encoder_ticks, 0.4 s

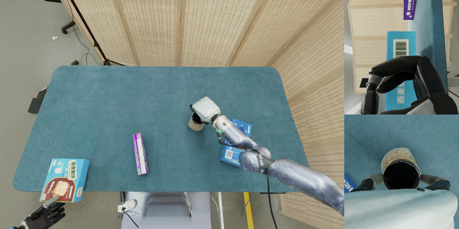R joints 55 -80 20 -77 -54 25 -40, 508 -145 107, -1 2 -100, 78 63 0, 64, tips 3 89 122, -9 144 136, -17 81 89, -32 82 77, -48 76 69. L joints -18 -71 42 -61 110 68 -180, 160 427 63, 91 -41 1, 1 0 -100, 49, tips 12 89 122, 30 135 142, 39 79 103, 47 79 80, 67 76 77. Camera 268 -17 741, 36 0 -93, 2 -100 1
2676,1136,2274,1171,1434,2336,1594,64,3,89,122,-9,144,136,-17,81,89,-32,82,77,-48,76,69,1841,1238,2526,1359,3299,2819,-2,49,12,89,122,30,135,142,39,79,103,47,79,80,67,76,77

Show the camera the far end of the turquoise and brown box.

2673,1124,2273,1179,1436,2342,1588,95,2,85,126,-9,152,135,-17,81,89,-32,82,77,-48,76,69,1844,1334,2419,1064,3205,2832,308,19,12,89,123,30,135,142,39,79,103,47,79,80,67,76,77
